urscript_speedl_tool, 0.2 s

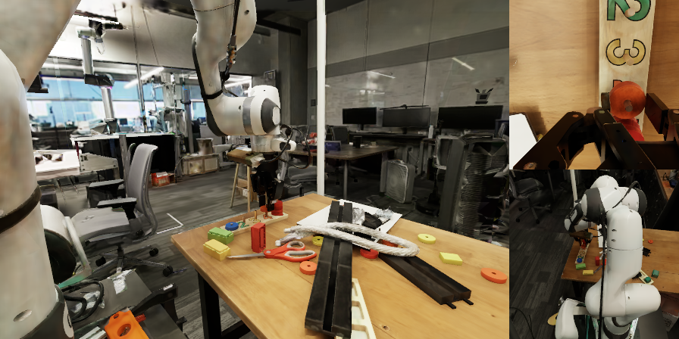R 28 268 729, -2 100 -1, -56 0 83, 36. Camera 319, -1 21 98, 100 3 0

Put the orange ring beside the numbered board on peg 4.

speedl(in_tool([-0.001, -0.001, 0.028, 0.00, 0.00, 0.00]), a=5)
rq_move(254)
